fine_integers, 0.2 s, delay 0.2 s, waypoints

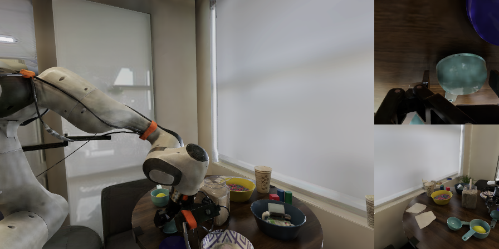R 393 47 18, -6 49 -87, -99 -12 0, 79. Camera 171 -552 425, 44 89 -7, 90 -44 -2
39327,4712,1781,-20538,18204,5399,7885

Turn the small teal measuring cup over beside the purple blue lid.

39489,4166,4094,-20570,18181,5470,7835
